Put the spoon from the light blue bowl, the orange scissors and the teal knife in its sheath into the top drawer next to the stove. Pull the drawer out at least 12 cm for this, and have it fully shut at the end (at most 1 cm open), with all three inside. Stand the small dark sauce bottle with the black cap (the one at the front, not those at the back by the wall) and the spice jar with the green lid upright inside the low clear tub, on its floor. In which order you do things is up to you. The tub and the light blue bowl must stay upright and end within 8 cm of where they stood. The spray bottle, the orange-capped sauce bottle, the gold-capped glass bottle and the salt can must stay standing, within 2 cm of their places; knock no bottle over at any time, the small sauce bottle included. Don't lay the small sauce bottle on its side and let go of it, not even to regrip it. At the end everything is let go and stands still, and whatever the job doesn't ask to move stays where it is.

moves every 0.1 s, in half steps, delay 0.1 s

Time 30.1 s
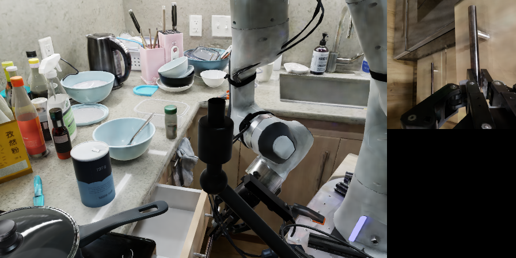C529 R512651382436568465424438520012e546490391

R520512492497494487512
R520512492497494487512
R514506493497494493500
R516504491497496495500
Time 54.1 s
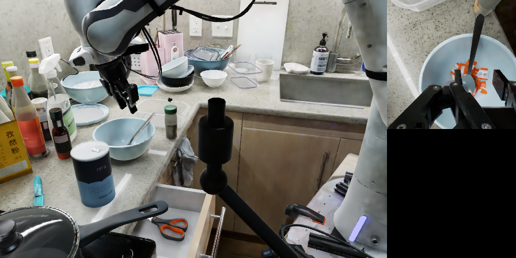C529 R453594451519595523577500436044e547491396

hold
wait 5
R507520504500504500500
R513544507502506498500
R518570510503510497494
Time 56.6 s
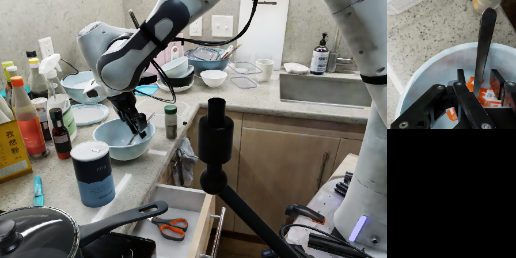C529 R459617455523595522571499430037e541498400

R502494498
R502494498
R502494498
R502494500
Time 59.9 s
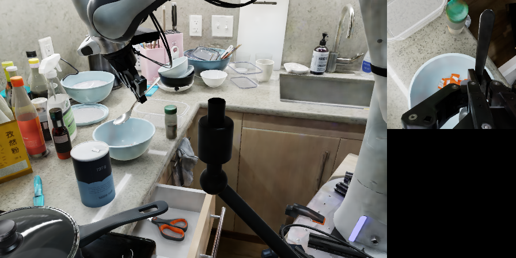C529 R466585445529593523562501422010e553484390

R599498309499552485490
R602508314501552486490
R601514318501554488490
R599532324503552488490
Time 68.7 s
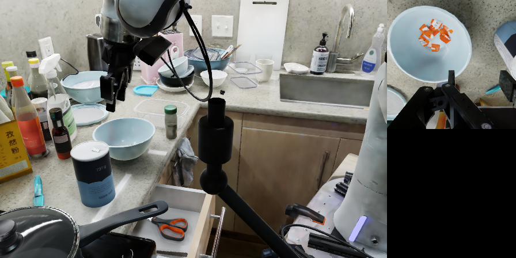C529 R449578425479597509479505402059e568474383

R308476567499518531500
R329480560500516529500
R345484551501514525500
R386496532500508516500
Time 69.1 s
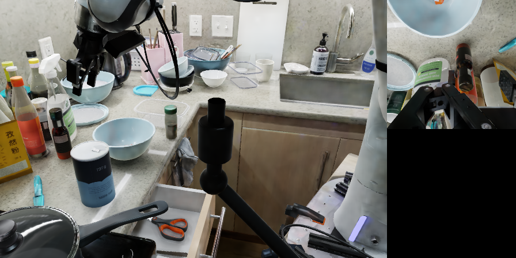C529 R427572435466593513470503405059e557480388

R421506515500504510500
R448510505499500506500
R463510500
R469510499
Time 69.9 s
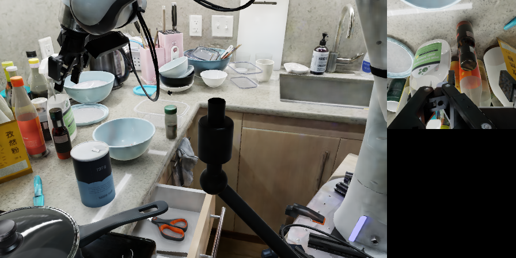C529 R416571438462591514467501405059e550486390

R496500499
hold
R502496498
R504498499
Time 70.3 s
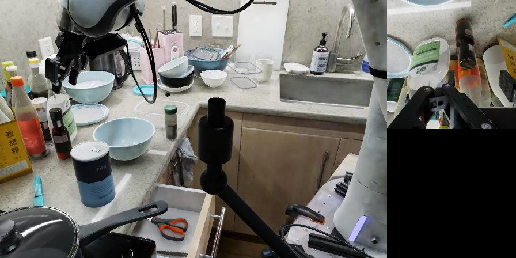C529 R414572438461591514467501406059e549487391

R504498499
R504500499
R504500499
R504500499
R504500499
R504500499
R498520502
R488540506
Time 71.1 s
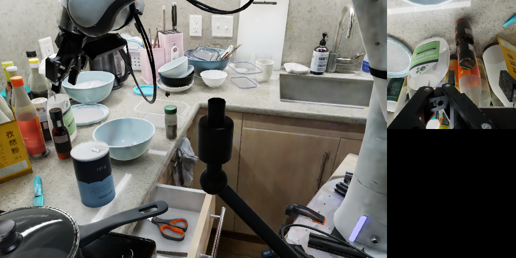C529 R414572438461591514467500406059e549488391

R477566509
R466584513
R460590515
R453586518
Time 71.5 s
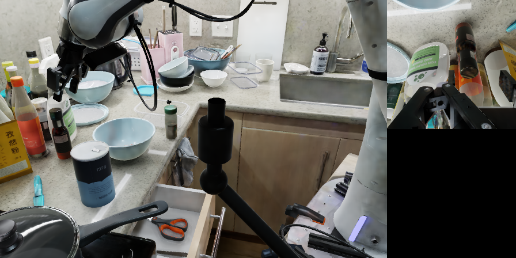C529 R413580438462592514467501405059e546490392

R453572518
R453560516
R458550515
R460544514
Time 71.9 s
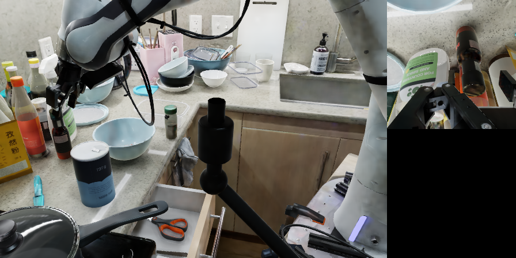C529 R409591440462592513468500405059e540497394

R466536513
R469532511
R475520509
R480512508
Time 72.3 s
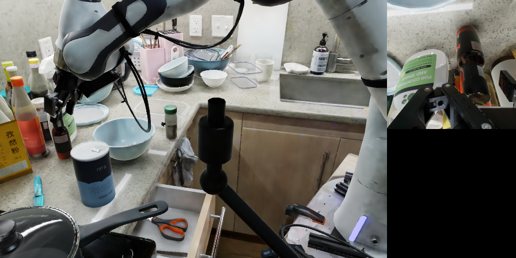C529 R406596441462592513468500405059e537501395

R484506507
R487504505
R488504506
R489504504
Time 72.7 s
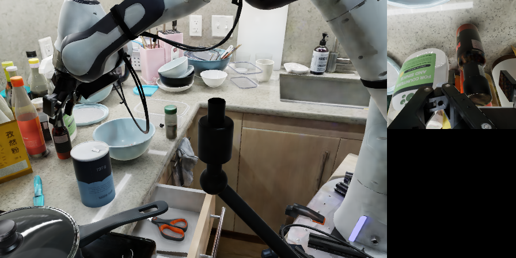C529 R405597441462591514468500405059e536502395

R493504503
R495504503
hold
hold
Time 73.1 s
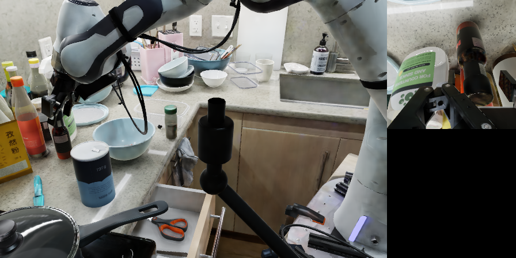C529 R404598442461591514468500405059e535504396

hold
hold
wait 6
R502498498500500500460
R502498498500500500460
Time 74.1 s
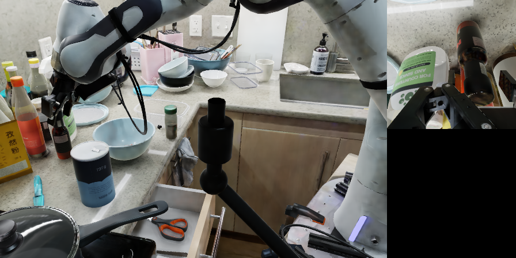C529 R404598442461591514468501405057e535504396

R502498498500500500460
R502498498500500500460
R502498498500500500464
R502498498500500500467
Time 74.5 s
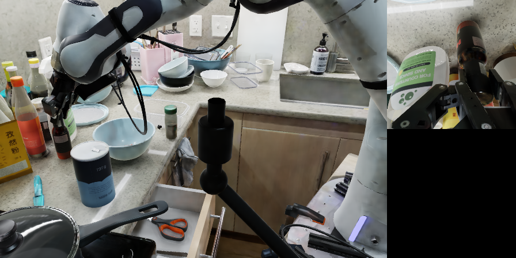C529 R404598442461591514468501405033e535504396

R502498498500500500467
R502498498500500500467
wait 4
R502476498
R504454499
R511420496
R520394494
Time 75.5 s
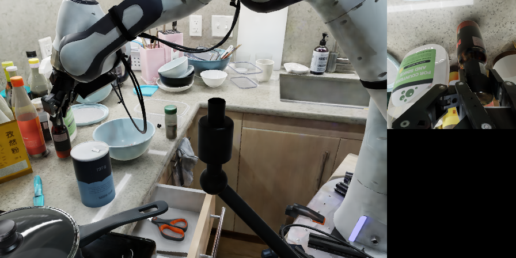C529 R403595442460591514468501405033e536503395

R537372490
R552358489
R578370518499504496490
R602386546499508496490
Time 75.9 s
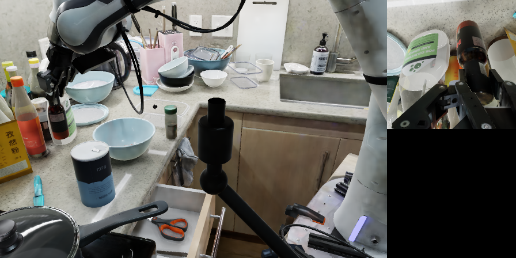C529 R406577441460590515468501405033e542495393

R622426585497512495490
R631458612497514497490
R632482624495514497490
R629492626497514497490
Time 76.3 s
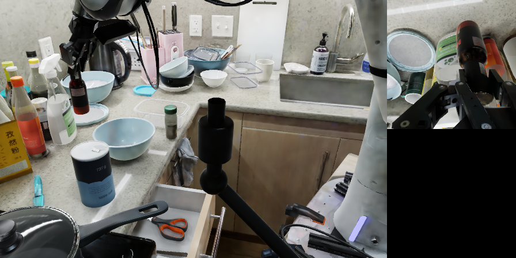C529 R422565455462591518461502408033e552486393

R622494622496514499490
R616494621498514502490
R610500619497512503490
R608508621499512504490
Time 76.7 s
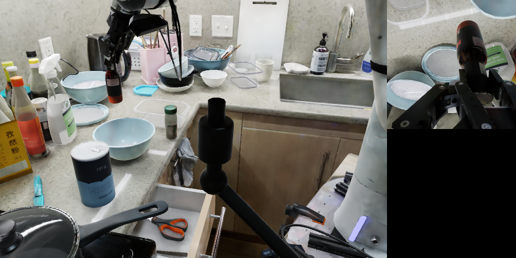C529 R441566476465592520453502411033e559482397

R603520618499512504490
R595530614499512504490
R579530596499510504490
R563530584499508504490
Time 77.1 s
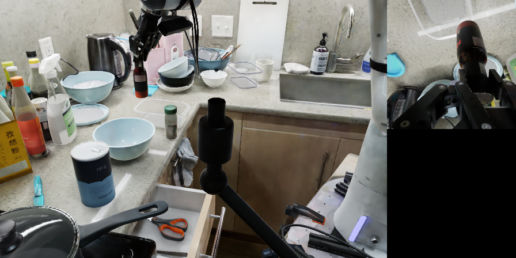C529 R459570495467592522447501415033e563481401

R529518554
R503508531
R487500513
R480496508
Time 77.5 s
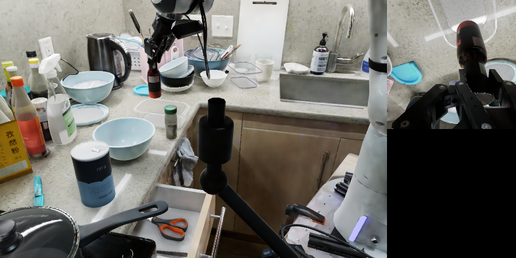C529 R467573502468592523444501417033e565482403

R480494506
R480494506
R482496506
R484498507
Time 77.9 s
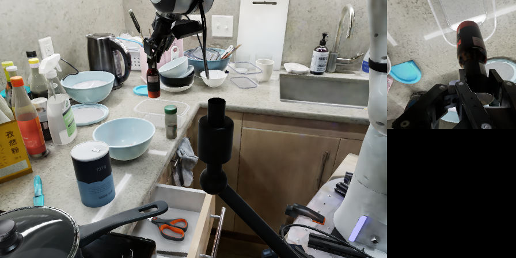C529 R466573502467591523444500417033e565482403

R488498508
R492500506
R497500505
hold
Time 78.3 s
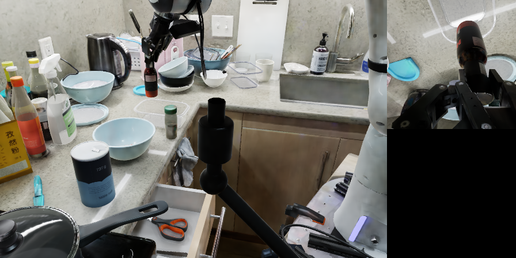C529 R465573503466591523445500417033e564483404

hold
R504500499
R504500499
R504500499
R503500497
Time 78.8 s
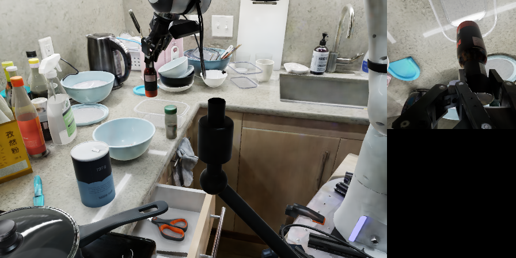C529 R464573504466591523445500417033e563483404

R503500497
R503500497
R503500497
R503526497
R503554497
R503588497
R502612498
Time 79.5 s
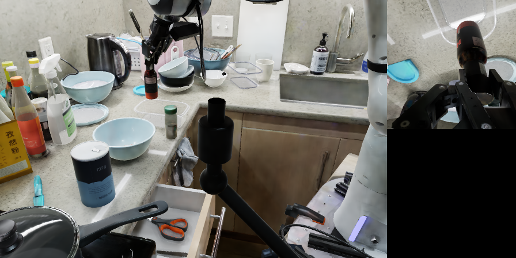C529 R465576503466591522445500417033e563484405

R500610500
R500598502
R500570502
R500548502
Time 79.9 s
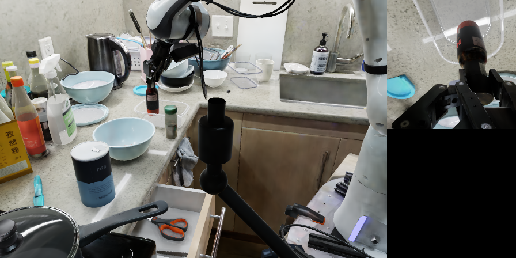C529 R465592503466592522445499417033e559488409

R502524502
R502508502
hold
hold
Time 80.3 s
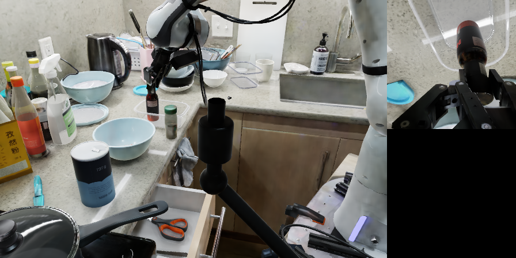C529 R464597503466592522445500417033e558490410

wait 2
R502502498502500500523
R503502497502500500523
R503502497502500500523
R503502495500500498515
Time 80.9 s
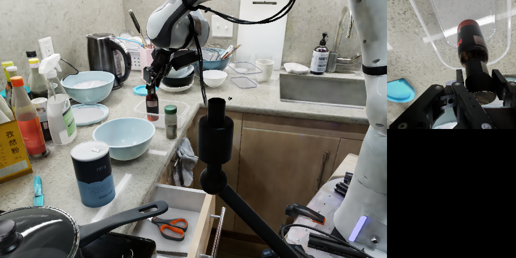C529 R464596504465591523445500417045e558490410

R505504495498500498506
R505504495
R503502495
R503500497
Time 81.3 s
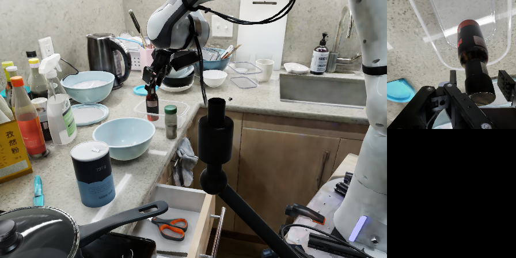C529 R464597504465591523445500417055e558490410

R503500497
hold
hold
hold
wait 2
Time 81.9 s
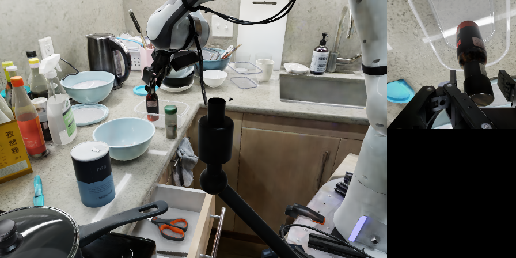C529 R464597503466591523445500417055e558490410

hold
hold
hold
hold
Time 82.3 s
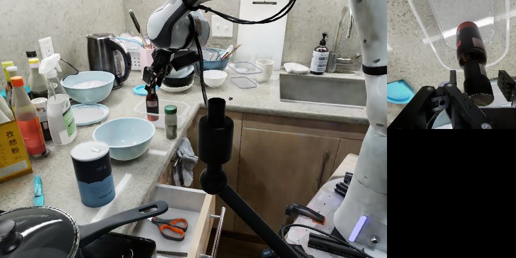C529 R465597503466591523445500417055e558489410

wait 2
R505478497
R512456492
R525424479
R538400468
R559412429502506502500
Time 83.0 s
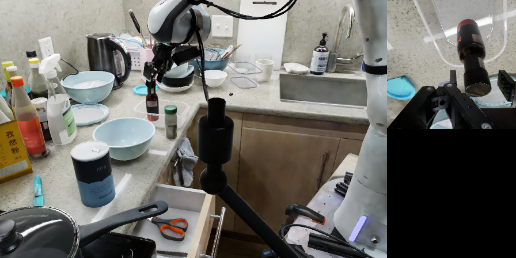C529 R466591502466591523445501416055e560486407

R577432396503508505500
R591470363505510507500
R598494348506512508500
R601508344508514508500
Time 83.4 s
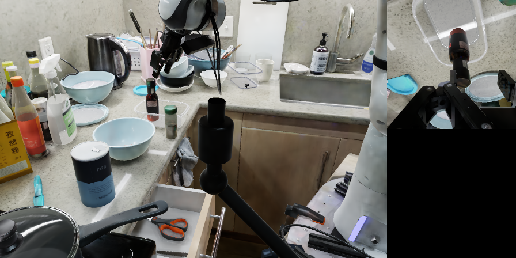C529 R475581490465590524443500418055e571477396

R600510348508514510500
R587504368508512510500
R577498388506510510500
R549492429506508508500
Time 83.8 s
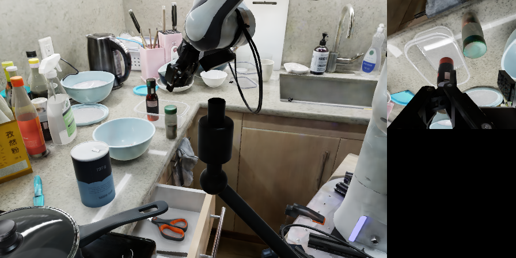C529 R488584468465589528439501421055e583470384

R523486462505506507500
R505486489505504507500
R495486505505502505500
R491488510505502505500
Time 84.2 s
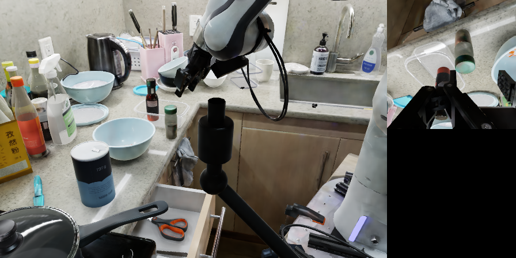C529 R494584460464588530438501422055e590468379

R490490510505502505500
R492492508
R494496507
R497500503
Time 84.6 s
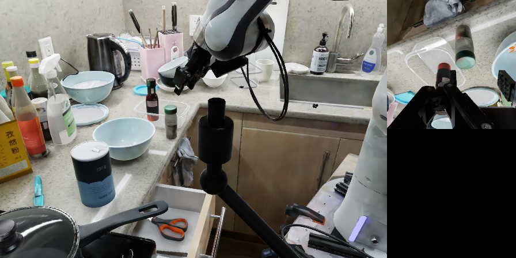C529 R493583461462587531437501422055e590468378

R497502503
R498504502
R498504502
R500504502
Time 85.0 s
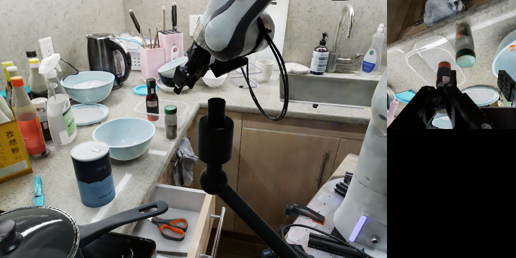C529 R493583461462587532437501422055e590468378

hold
hold
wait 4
R492518508
R486538515
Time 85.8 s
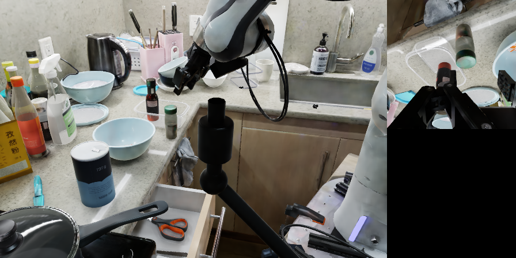C529 R493583461462587532437501423055e589468379

R478564524
R471580530
R464584533
R461582534500498498500
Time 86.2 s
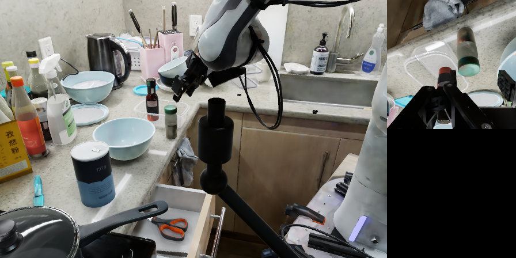C529 R492591464462587532436500424055e583470383

R460572532
R463562528
R467550527
R471544526
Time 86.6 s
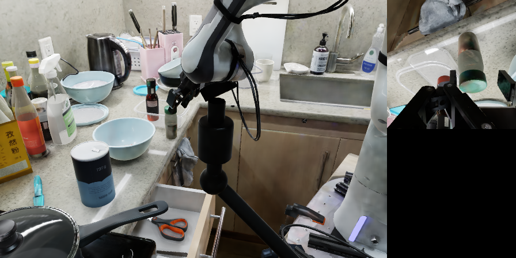C529 R487602467463587532435500424055e572474391

R476534523
R480528518
R485516513
R488508509
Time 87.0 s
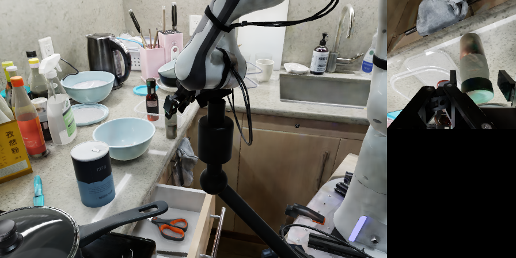C529 R485607469463587532435500424055e568477396

R492502506
R493498505
R495498503
R495498503
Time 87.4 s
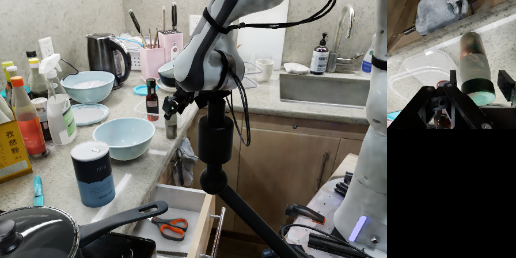C529 R484608470463587532435500424055e567478397

hold
hold
hold
hold
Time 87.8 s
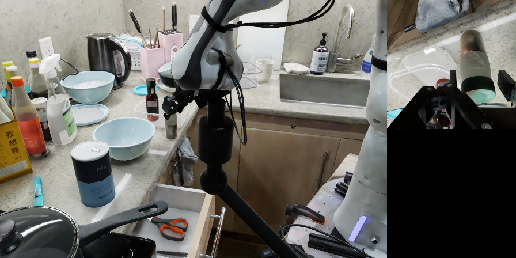C529 R484608471462587532436501423055e567478397

hold
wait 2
R498500500
R496502501
R496502501498500500460
